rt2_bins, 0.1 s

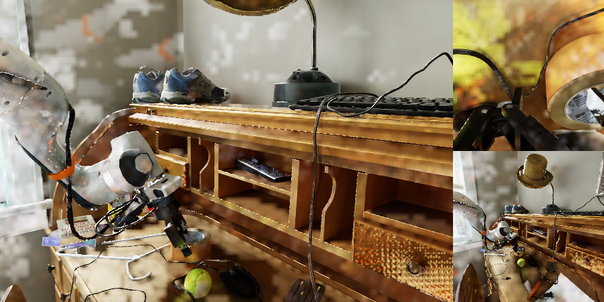R 793 -107 43, 29 -35 -89, 74 67 -3, 68. Camera 236 -655 453, 78 59 -18, 61 -80 1

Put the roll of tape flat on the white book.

0 128 127 126 128 128 128 48
